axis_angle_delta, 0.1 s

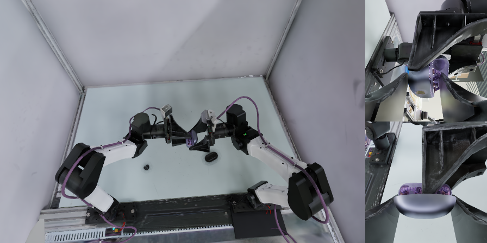R 210 -46 231, -3 99 -13, 100 3 0, 64. L 224 -35 230, 3 -100 -4, -9 -4 100, 41. Camera -186 2 956, 56 -3 -83, -7 -100 -2

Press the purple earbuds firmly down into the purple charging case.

right position: 0.0 0.0 -0.2; rotation: -0.25 0.90 -0.37 1.9; gripper: 2.3
left position: 0.1 0.0 0.2; rotation: -0.24 -0.97 0.02 2.3; gripper: 7.9
